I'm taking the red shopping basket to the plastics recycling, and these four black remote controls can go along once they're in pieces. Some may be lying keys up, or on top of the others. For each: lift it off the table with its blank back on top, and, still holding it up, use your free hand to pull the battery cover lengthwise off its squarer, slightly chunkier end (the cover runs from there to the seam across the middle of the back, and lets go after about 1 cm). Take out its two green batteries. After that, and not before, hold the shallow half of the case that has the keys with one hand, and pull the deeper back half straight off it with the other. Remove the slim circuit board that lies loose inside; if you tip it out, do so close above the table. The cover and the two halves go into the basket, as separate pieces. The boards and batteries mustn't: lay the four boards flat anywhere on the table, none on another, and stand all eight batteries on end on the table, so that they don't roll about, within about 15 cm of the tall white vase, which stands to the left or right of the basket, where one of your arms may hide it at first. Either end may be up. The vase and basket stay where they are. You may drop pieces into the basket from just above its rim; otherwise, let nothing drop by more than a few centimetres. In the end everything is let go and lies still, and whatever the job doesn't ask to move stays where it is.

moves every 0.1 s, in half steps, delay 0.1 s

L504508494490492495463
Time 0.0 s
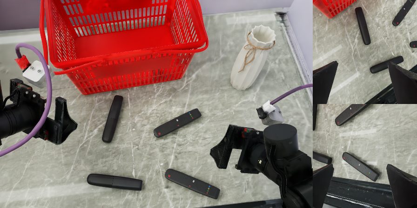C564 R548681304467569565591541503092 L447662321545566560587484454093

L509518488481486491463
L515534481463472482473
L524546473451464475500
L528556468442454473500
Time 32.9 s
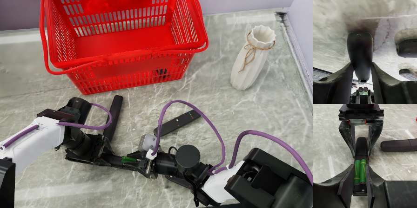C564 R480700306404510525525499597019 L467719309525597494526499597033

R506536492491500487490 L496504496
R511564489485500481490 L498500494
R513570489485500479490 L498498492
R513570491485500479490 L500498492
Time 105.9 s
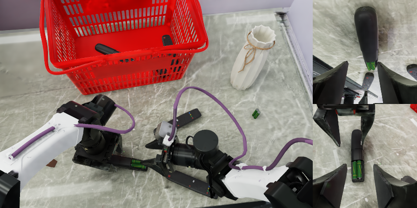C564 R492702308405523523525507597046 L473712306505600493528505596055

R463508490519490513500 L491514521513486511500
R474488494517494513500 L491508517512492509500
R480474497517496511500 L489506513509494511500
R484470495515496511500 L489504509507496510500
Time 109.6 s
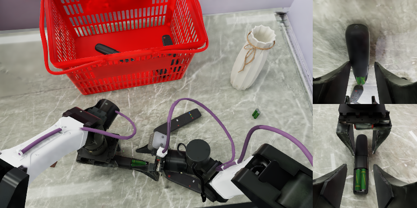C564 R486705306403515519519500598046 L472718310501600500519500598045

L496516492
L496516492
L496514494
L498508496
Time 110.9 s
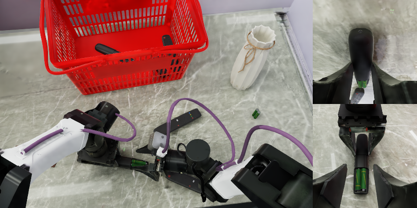C564 R486705306403515519519500598046 L471720309500600499518501598033

L500500500500500500469
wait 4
L500494500
L500488500
L498484500498500494490
L496480500499500488490
L496480500497502480490
L494480500496504474490
L492484500496504472490
L492488500498504474490
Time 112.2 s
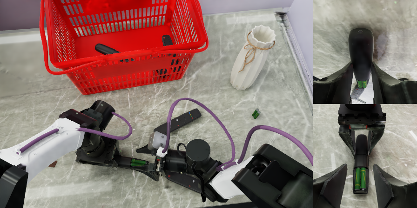C564 R486705306403515519519500598046 L471719309509600497518502598033

L494492498499504482490
L496492500501504490490
L494492500502504496490
L494490500
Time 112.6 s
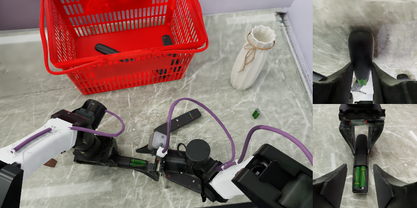C564 R486705306403515519519500598046 L471719309515599496518501598033

L494490500
L496492500
L496492502
L500492502
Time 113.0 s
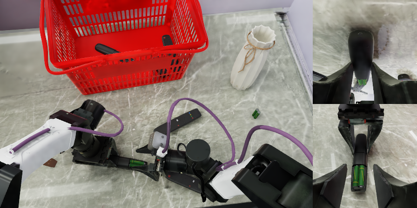C564 R486705306403515519519500598046 L470719308516599496520501598033

L502492502
L504492502
L504496500
hold
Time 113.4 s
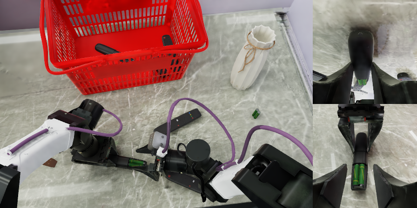C564 R486705306403515519519500598046 L470718309516599496520500598033

hold
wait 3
R498508498500500502476
R498514498502502504476
R496526496502502506483
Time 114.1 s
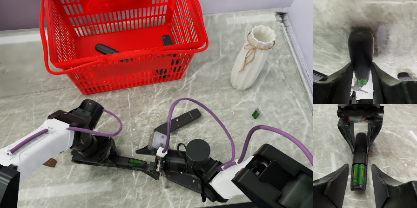C564 R486705306403514519520500598031 L470718308516599496520501598033

R496538496502504506500
R496544496
R500536498
R498520502502502506500
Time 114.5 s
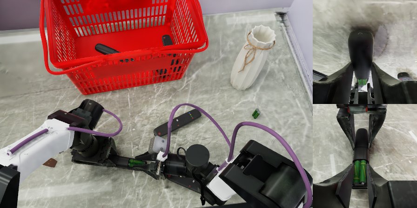C564 R486710305403513520521500598022 L470718308516599496520501598033

R500516502
R500516500
R500514500
R500514500
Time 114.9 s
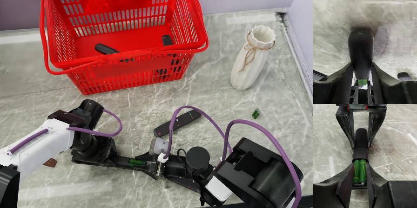C564 R486710305403511521521499598022 L470718308516599496520501598033

R502514500
R502516500
R502516500
R502516500
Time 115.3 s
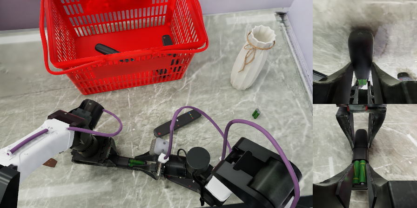C564 R486710305403510521521499598022 L470718308516599496519501598033

R502510500
R500506500
R500506500
R500506500
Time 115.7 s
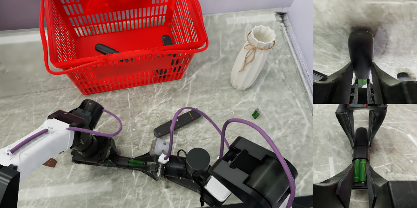C564 R486711305403510521521499598022 L470718308516599496519501598033

R500506500
R500506500
R500506500
R500506500
R502504500
R500504500
R500504500
R500504500
R500504500
R500504500
R500504498
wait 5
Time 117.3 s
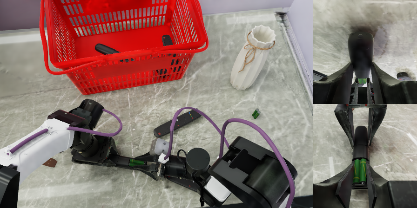C564 R486712305403511522522500598022 L470718309516599496519500598033

hold
hold
hold
hold
R500498500500500500478
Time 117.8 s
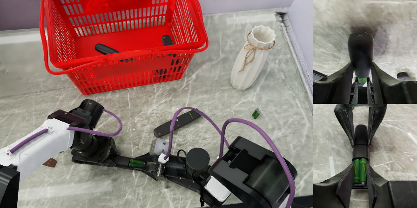C564 R486712305403511522522500598022 L470718309516599496519500598033

R500498500500500500478
R500498500500500500481
R500498500500500500481
R500498500500500500481
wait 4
R500486500 L500502500
R498472500 L500504500
R498460500 L500506500
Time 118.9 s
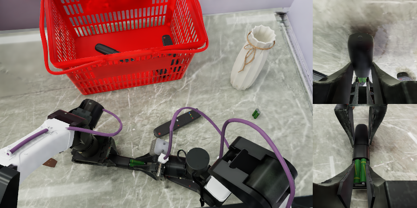C564 R486712305403512521522501598019 L470718309516599496519500598033

R496450502 L500510502
R496440502506500504490 L498512502
R494430504510500509490 L496516504
R492434506511500511490 L494516504
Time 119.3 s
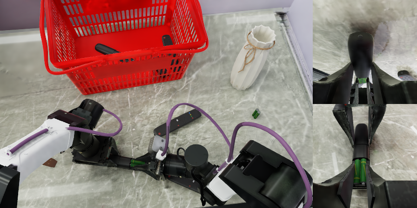C564 R487711305404518521522504597019 L471718308519598495520501598033

R490438505513498513490 L492518504
R490442507515498515490 L490518503502498506490
R488442507515498517490 L488518505502498506490
R488442507515498517490 L488518505502498506490
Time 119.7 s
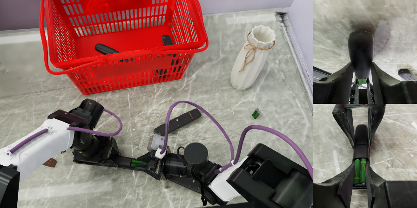C564 R487710305404520522523505597019 L472717308520598495520501598033

R488442507515498517490 L490520503502498506490
R488444507517498517490 L490518503502498506490
R488446505515498517490 L490518501502498508490
R488452503515496515490 L488516499500498508490
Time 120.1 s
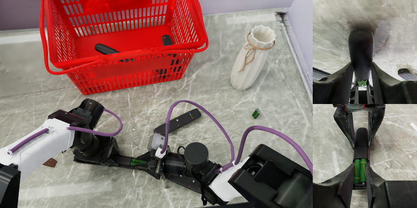C564 R487708305404518522524504597019 L472718309520598496521500598033

R490466501511496511490 L488512497500498506490
R498496502 L493508490
R502516502 L495504486
R502520504496502496490 L495502486
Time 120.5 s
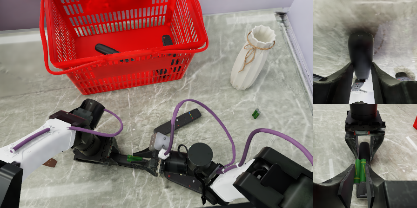C564 R485700305403509521521499598018 L471720310518598498520498598033

R502522504494502496490 L497500486
R502520504494502496490 L497498488
R502520502496502496490 L499496488
R504516502496502496490 L499496490
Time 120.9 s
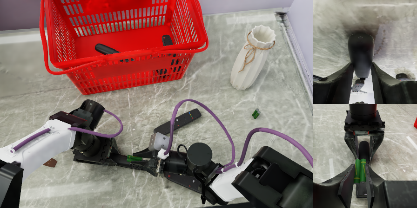C564 R485701305403509521521499598018 L471720310517598498520498598033

R504510502 L500496492
R502506502 L500496492
R502506502 L498496492
R502506502 L498498492
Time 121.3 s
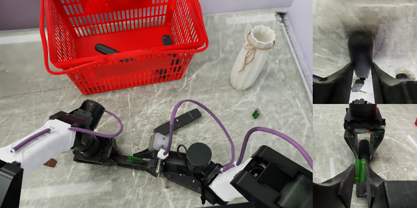C564 R485702305403510521521499598018 L471720310517598498520498598033

R502506502 L498498494
R502504500
hold
L502498502
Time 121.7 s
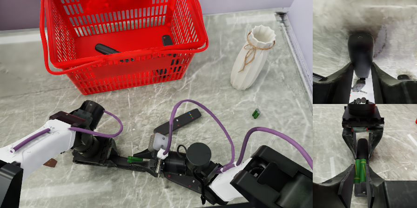C564 R485702305403511521521500598018 L471720309517599496519500598033

L502498504
L502498504
L502498504
R512476499500502500505 L502498504
R524456497 L502498504
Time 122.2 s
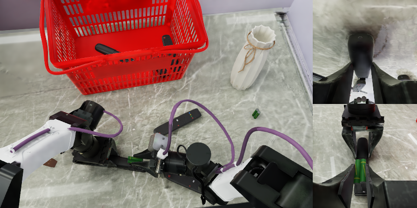C564 R485703305403512521521501598018 L471720308517599496519501598033

R560446510509510484500 L502498504
R591442519516516469500 L502498504
R616480531521522447500 L502498504502500504490
R624524533518524431500 L502498504504500506490
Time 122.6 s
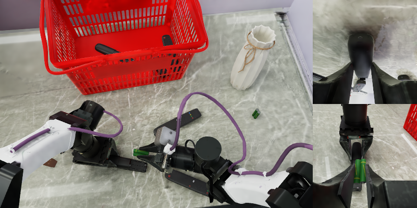C564 R492690308404513527526493596019 L471720308517599496520501598032

R626570534511522415500 L502498504503500510490
R626582537507520408500 L500498504503498514490
R626564541510512406500 L500498504505498516490
R628546540511506409500 L500498506505498520490
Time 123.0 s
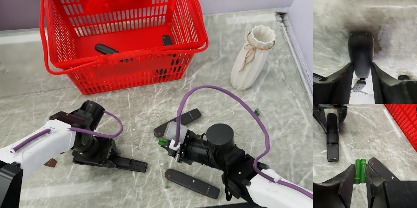C564 R508693315418540541533475591019 L470720308515599496519501598032

R630540536507498408500 L500500506505498520490
R632536532503492408500 L500500506505498520490
R631536528495484408500 L500500506505498520490
R629540526489478409500 L500500506505498520490
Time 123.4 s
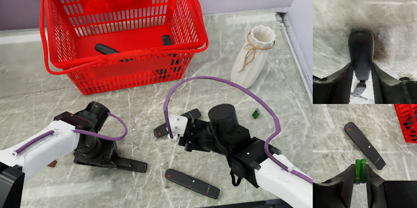C564 R525695324440565546523458588019 L470720308509600498519500598032

R629546522481470411500 L500500508503498518490
R629544516475466412500 L498500508503498514490
R627536516469460418500 L499502510503498510490
R623530513465456422500 L499502510502498508490
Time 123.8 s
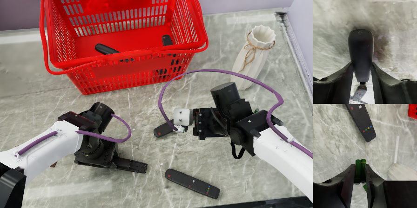C564 R542699332467586538498459591019 L470720308504600499520500598032

R622526511458450427500 L499502510504498508490
R620526507454448433500 L499502510502500508490
R610542510453450443500 L500504508
R603560512453454451500 L500506508
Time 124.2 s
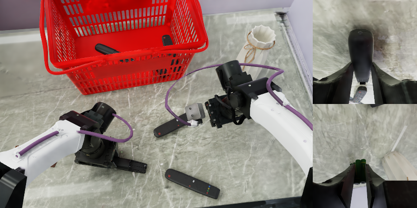C564 R558701340492597522471477593019 L470719308502600499520501598032

R578574509462466466500 L500506506
R554578509473474478500 L500502506
R532564502483482487500 L500502506
R520548507490488493500 L500502506
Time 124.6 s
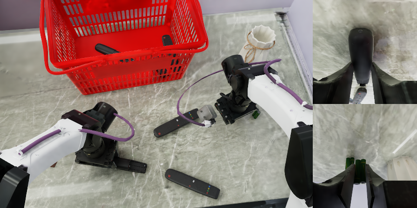C564 R569713345506600505455498589019 L470720308500600498520502598032

R512532503494492496500 L500502504
R510520499494496498500 L500502506
R508512494494496498500 L500500504
R507510490494496498500 L500502504
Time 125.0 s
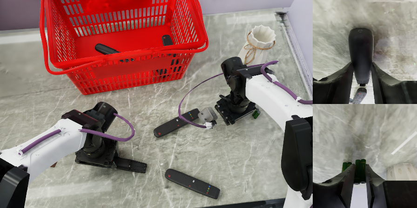C564 R570716346506600506453498588019 L470720308500600498520502598032

R507510490494498498500 L500500504
R507510488494498498500 L500502504
R507510488492498498500 L500500504
R507508488494498500500 L500500504
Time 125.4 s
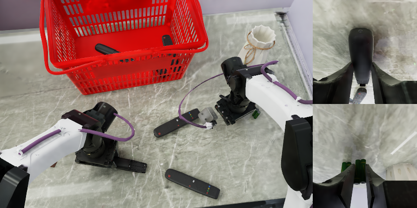C564 R570716346507600506453498588019 L470720308500600498520502598032

R505506490
R502502492
R498502492
R498500492
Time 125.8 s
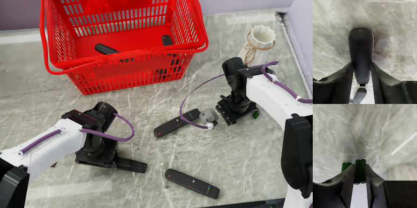C564 R571717346507600505452499588019 L470720308500600498520502598032

R498500492
R498500492
R498500492
R498500494
R500498496
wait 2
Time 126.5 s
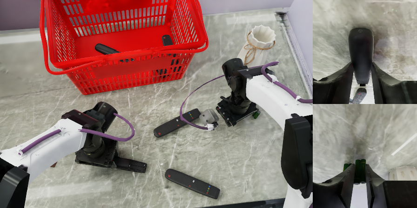C564 R571717345507600504452500588019 L470720308500600498520502598032

hold
R500496502
R500496502
R500496502
R500496502
R500496502
R500500502
R498504502
R500508502
R500512502
R500514504
R498514508
R497510510
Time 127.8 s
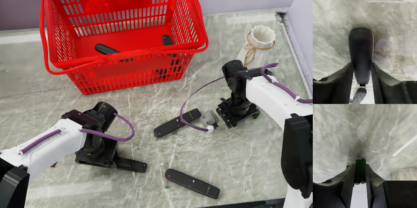C564 R571718344507600502452501588019 L470720308500600498520502598032

R499508510
R499508510
R500508508
R498508508
R498508508
